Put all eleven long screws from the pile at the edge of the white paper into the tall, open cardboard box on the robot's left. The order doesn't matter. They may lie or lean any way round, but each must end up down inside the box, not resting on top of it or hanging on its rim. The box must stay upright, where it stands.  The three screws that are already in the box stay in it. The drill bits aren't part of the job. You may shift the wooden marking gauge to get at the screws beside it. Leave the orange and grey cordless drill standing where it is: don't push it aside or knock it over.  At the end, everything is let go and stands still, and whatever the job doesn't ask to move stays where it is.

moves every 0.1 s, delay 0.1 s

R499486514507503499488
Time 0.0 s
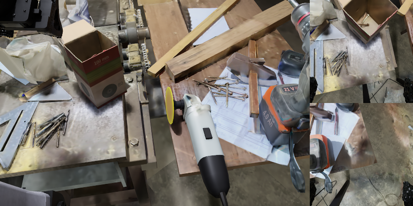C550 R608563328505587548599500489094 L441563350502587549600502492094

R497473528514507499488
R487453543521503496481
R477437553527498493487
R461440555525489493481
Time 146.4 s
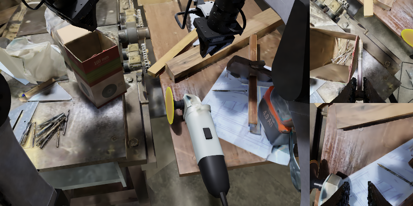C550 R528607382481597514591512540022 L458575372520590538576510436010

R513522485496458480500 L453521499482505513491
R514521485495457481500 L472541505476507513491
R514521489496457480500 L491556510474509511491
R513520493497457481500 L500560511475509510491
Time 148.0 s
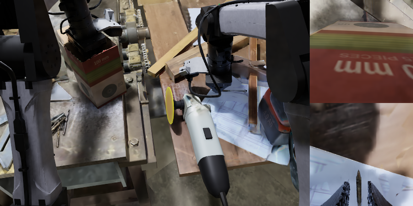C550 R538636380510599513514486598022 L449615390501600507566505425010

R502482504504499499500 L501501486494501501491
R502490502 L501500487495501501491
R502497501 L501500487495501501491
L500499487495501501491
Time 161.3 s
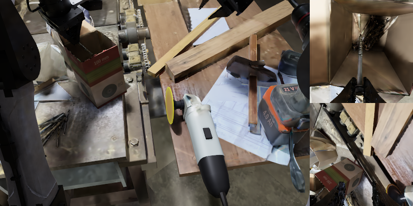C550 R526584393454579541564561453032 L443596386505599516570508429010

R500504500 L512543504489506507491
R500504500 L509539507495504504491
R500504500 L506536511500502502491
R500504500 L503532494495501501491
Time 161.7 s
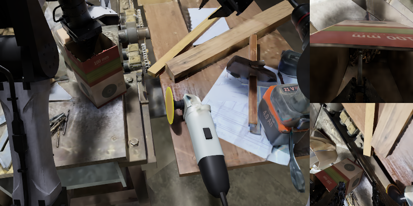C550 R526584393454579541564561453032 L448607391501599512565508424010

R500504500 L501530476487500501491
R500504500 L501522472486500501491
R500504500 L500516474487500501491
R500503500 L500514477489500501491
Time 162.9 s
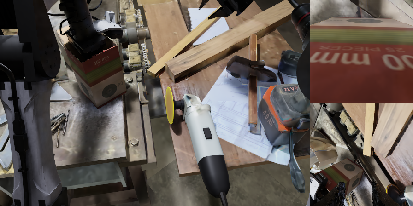C550 R526584393454579541564561453032 L449615388501600504564502423010

R500503500 L499500498
hold
hold
L499498501
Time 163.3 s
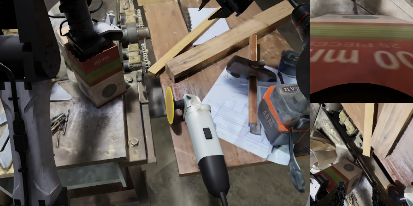C550 R526585393455579541564561453032 L449616386501600502564501423010

L499498501
L500498501
L500498501
L500498501
L500498501
L500498501
L500498502
L500498502
L500498502
L500498502
L500498502501500500514
L500498502501500500514
L500498502501500500511
L500498501
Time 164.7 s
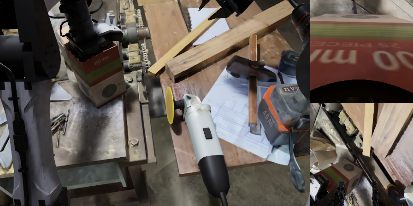C550 R526585393455579541564561453032 L449616386501600502564501423022

L500498501
L500498502
L500490495497500500500
L499483488494500500500
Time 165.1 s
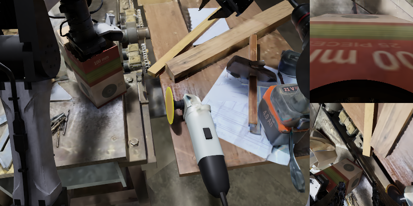C550 R526585393455579541564561453032 L449616386501600502564501423022

L503464489498499497500
L506454490502499494500
L510444499511496487500
L514434507521494479500
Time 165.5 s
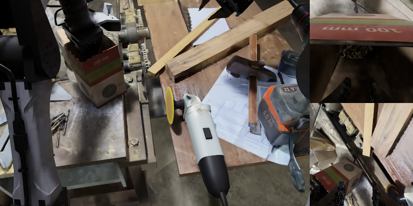C550 R526585393455579541564561453032 L449607386502600504564502423022

L508433508526489476500
L501438510528486475500
L502445514530488472509
L507450522533491469509
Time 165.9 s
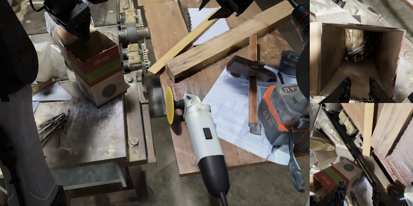C550 R526585393455579541564561453032 L449589385518595525573505431024

L500469505522490478506
L491484485510489488500
L493489486504492493500
L498491495503496495500
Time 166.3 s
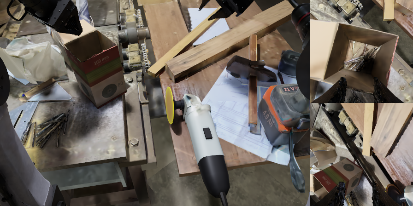C550 R526585393455579541564561453032 L446584381528587541581502441031

L502493504504498496500
L503494504504499496500
L503494504504499496500
L503494505504500496500
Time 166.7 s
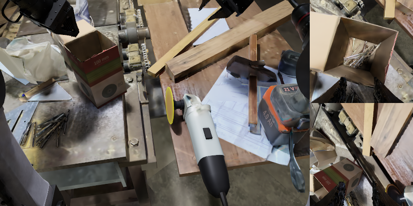C550 R526585393455579541564561453032 L445583380528587541582501443031

L503493505504500497500
L502493504504500498500
L501494503503500499500
L500496501
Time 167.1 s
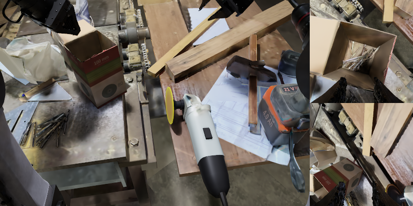C550 R526585393455579541564561453032 L446583381530585543583500444031

hold
hold
hold
hold
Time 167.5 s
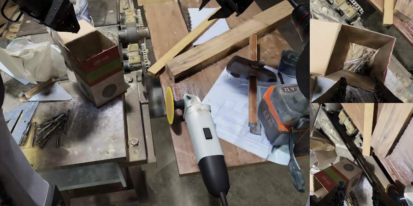C550 R526585393455579541564561453032 L446582381530584545583500444031

hold
hold
hold
hold
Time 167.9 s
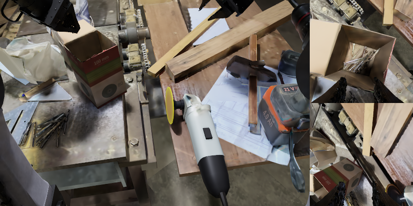C550 R526585393455579541564561453032 L446582381530584545583500444031

hold
hold
hold
hold
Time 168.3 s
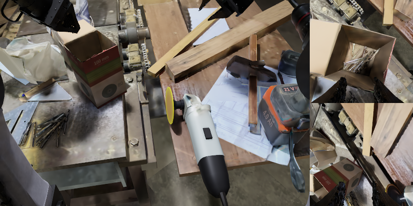C550 R526585393455579541564561453032 L446582381530584545583500444031

hold
hold
hold
hold
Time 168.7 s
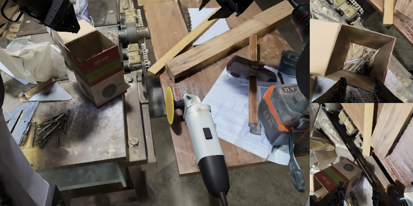C550 R526585393455579541564561453032 L446582381530584545583500444031

done
